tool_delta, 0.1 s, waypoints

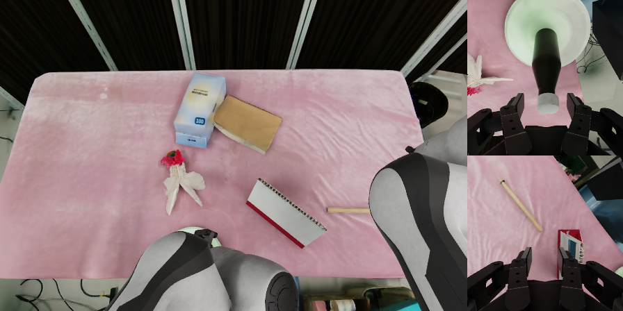R 304 550 134, 0 100 1, -64 0 -77, 34. L -105 671 23, -53 83 19, -33 1 -94, 55. Camera 847, 1 93 37, 100 -1 0

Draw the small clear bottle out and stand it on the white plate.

R500499500499500500499 L483501447500501501501
